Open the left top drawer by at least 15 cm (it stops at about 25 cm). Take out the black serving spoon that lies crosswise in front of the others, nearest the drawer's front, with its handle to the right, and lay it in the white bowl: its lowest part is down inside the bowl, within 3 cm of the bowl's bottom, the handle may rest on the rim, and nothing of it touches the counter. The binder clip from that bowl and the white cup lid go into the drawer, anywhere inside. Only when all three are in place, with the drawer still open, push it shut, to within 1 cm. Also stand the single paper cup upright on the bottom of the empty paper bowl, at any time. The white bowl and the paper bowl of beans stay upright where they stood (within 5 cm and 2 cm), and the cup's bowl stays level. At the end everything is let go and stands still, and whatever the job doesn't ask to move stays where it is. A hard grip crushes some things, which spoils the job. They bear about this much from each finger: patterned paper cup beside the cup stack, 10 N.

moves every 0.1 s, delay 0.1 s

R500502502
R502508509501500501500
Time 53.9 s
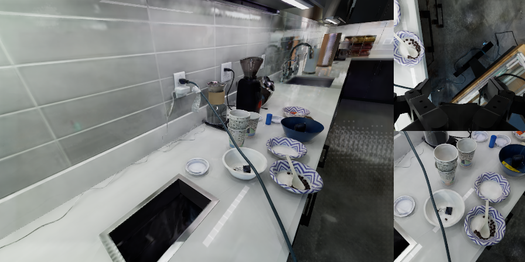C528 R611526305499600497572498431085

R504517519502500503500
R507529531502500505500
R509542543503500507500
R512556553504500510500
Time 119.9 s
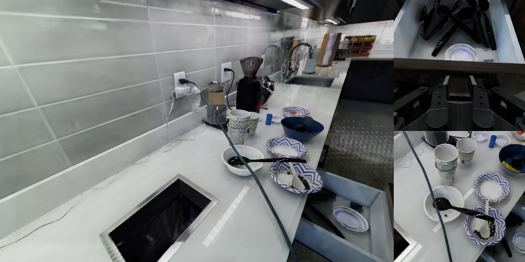C528 R644618317447573544563499577028

R487507511501503503500
R485505513
R483503514
R481502515
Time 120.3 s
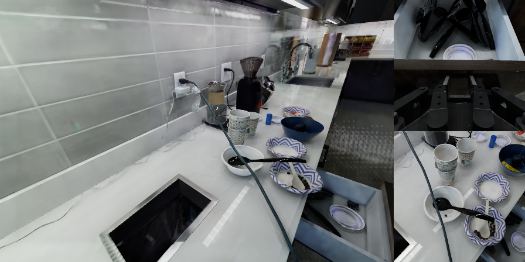C528 R642619319447571546566500576028

R480502516
R479502516
R479502516
R479501516
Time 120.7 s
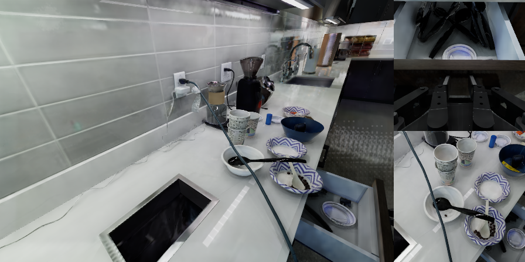C528 R637620323447571547566500575028

R480501516
R480501516
R479501516
R479501516
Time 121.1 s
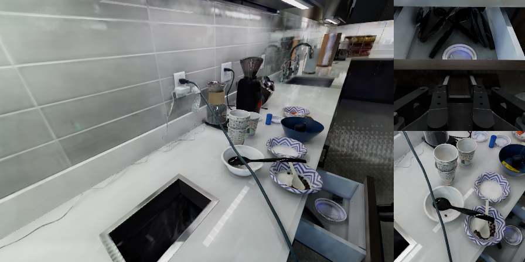C528 R634620326447571547566500575028

R479501516
R480501516
R480501516
R479502516
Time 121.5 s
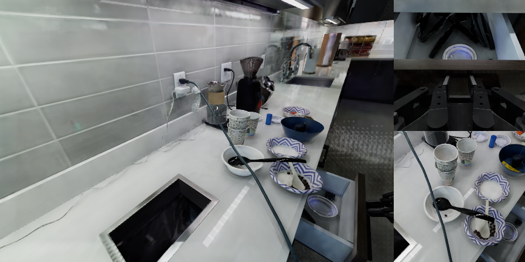C528 R629620331447571547566500575028

R479502516
R479501516
R480501516
R480501517
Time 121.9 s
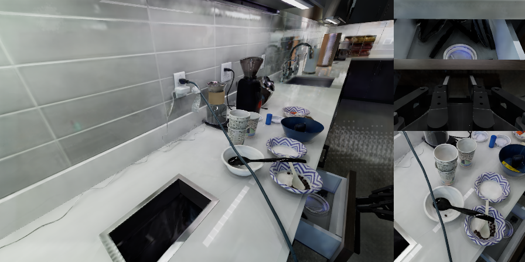C528 R624620334447571547566500575028

R480501517
R480501517
R480501517
R480501517
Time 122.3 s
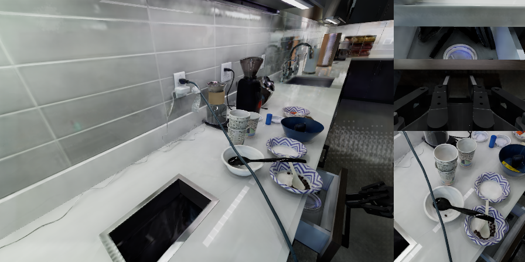C528 R619620338447571547566500575028

R480501517
R480501517
R480501517
R481501516
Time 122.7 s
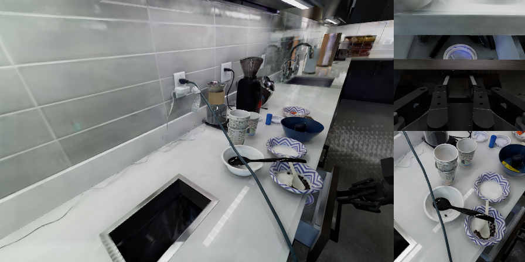C528 R615620342447571547566500575028

R481501516
R481501516
R480501517
R480501517
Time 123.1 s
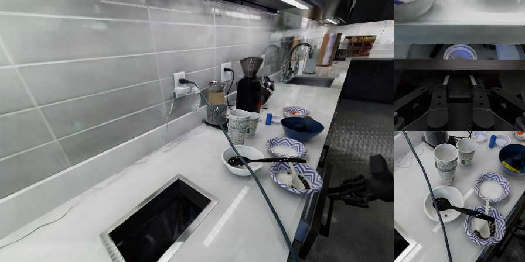C528 R611620346447571547566500575028

R480501517
R480501517
R480501517
R483502515
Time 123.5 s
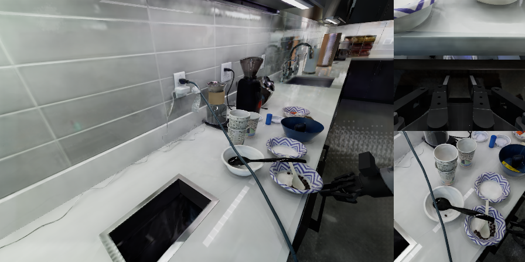C528 R606620350447571547566500575028

R485502513
R488502510
R491502507
R495500504
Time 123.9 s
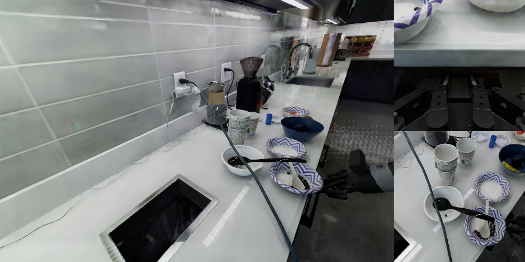C528 R602620353447570547566500575028

R498499502
R510480492500500500540
R522460483500499500540
R523441492501499502540
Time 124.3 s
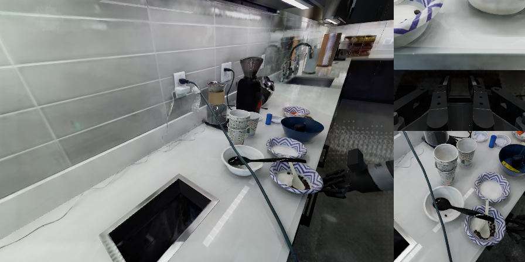C528 R602619354447570547566500575028

R520428503502498503540
R506427527504497506540
R494430547506496507532
R484435563507496508519
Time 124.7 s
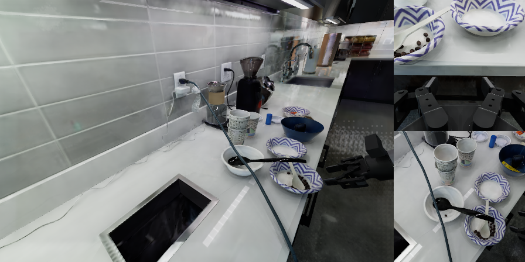C528 R607603354444568547565501576067

R484452553505496507518
R481454558505496507509
R478455562505496508500
R476452569506496508500
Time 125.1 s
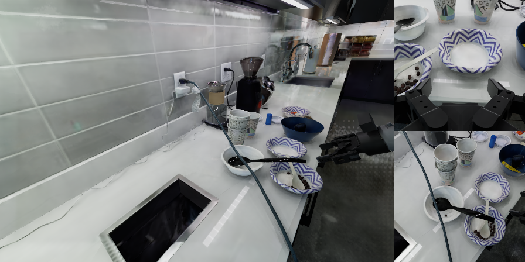C528 R603590367439562548562500578085

R475453569506496508500
R476456566506496508500
R480464555505496507500
R483471545504497506500
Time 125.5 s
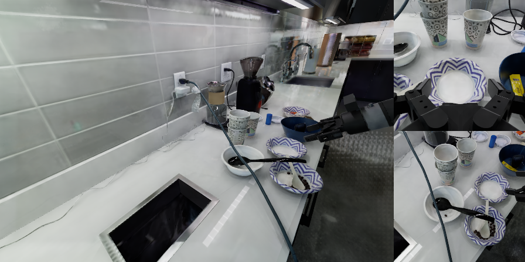C528 R599580381434557549560500580085

R488481531502498504500
R492489519501499502500
R496495511
R498498506
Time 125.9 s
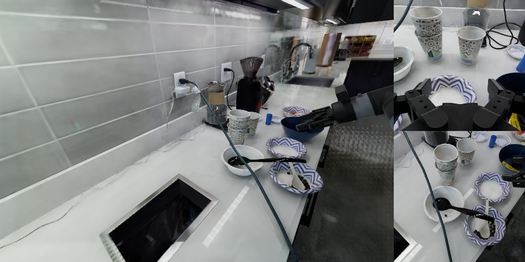C528 R595573392430552550558500581085

R499500503
R499501502
hold
hold
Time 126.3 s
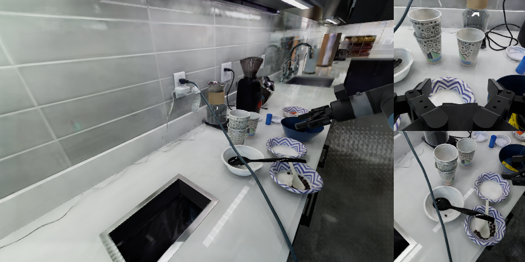C528 R595572393430552550558500581085

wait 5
R495502509500499500500
R482509531500498500500
R461520559500496500500
R439532581500494500500
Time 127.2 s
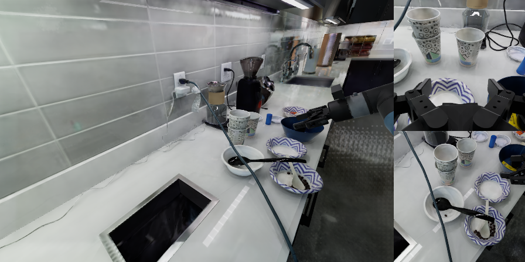C528 R594573394430552549558500582085

R424539588500493500500
R427538576500494500500
R444529553500496500500
R464519531
